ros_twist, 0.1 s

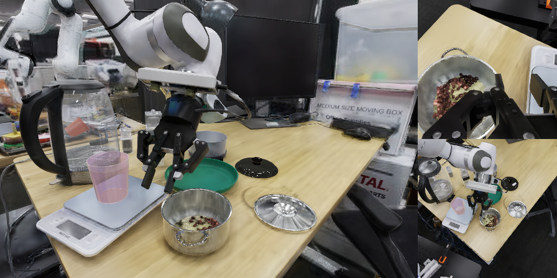R 408 -207 89, -69 -11 -71, -22 97 6, 38. Camera 142 -441 290, 84 44 -32, 47 -88 3

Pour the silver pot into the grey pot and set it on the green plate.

twist: {linear: {x: 0.002, y: -0.005, z: 0.000}, angular: {x: -0.02, y: 0.00, z: 0.01}}
gripper: {position: 0.038}
